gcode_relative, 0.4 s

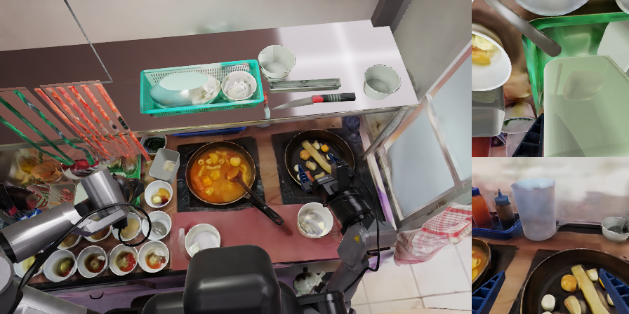R 434 -312 148, 91 27 -31, 27 -96 -5, 101. L 434 282 124, 44 13 -89, -1 99 14, 9. Camera 49 -47 1089, 41 -2 -91, -9 -100 -2

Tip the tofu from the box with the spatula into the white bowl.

T2 G91 G1 X-6.9 Y-3.5 Z18.5 A0.0 B0.0 C0.0 S1.7
